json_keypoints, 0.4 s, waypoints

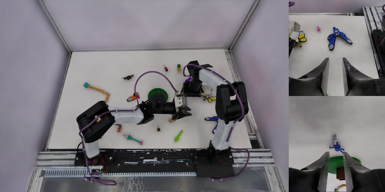R 357 -190 49, 1 6 -100, -99 16 0, 26. L 192 -180 170, 1 -99 -12, -100 -2 1, 22. Camera -150 17 968, 48 2 -88, -1 -100 -3
{"right": {"points": [355.3, -197.1, 169.3, 379.7, -193.6, 49.6, 334.2, -186.5, 49.4]}, "left": {"points": [189.9, -61.3, 185.1, 170.7, -180.7, 170.6, 212.5, -180.1, 170.3]}}

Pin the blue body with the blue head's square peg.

{"right": {"points": [359.7, -194.2, 143.2, 383.5, -191.6, 23.3, 337.0, -184.7, 23.4]}, "left": {"points": [189.9, -61.3, 185.2, 171.1, -180.8, 170.8, 212.2, -180.1, 170.5]}}
